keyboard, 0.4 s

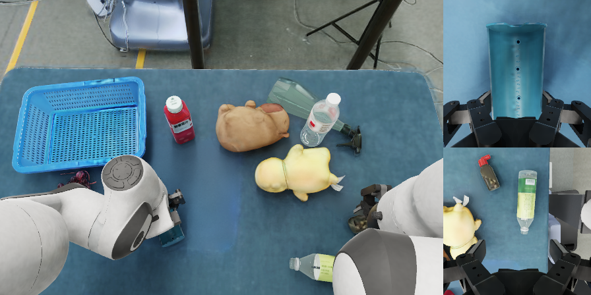R 231 566 68, -1 100 -2, -8 -2 -100, 85. L -176 831 170, 1 100 0, -91 1 -42, 54. Camera 860, -2 92 39, 100 2 0

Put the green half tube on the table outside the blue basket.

L> a1 r7 s3 z31
